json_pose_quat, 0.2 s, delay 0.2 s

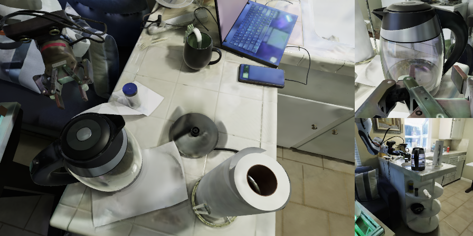R 586 74 470, 36 -91 -21, -93 -35 -7, 53. Camera 834 -187 876, 2 45 -89, 100 -3 1
{"arm": {"position": [0.586, 0.074, 0.470], "rotation": [0.337, 0.627, -0.458, 0.533], "gripper": 0.053}}

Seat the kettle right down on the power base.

{"arm": {"position": [0.552, 0.022, 0.473], "rotation": [0.408, 0.656, -0.360, 0.522], "gripper": 0.054}}
